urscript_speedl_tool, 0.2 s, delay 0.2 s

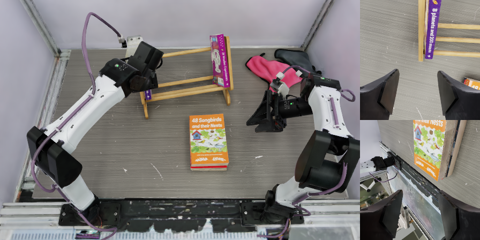R 228 779 417, -79 59 17, 60 80 2, 56. L -146 716 541, -19 68 71, 97 3 23, 59. Camera 966, -1 87 49, 100 2 0

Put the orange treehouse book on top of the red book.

speedl(in_tool([0.001, -0.001, -0.002, 0.00, 0.00, 0.00]), a=5) # right
rq_move(96) # right
speedl(in_tool([0.000, 0.000, 0.000, 0.00, 0.00, 0.00]), a=5) # left
rq_move(82) # left
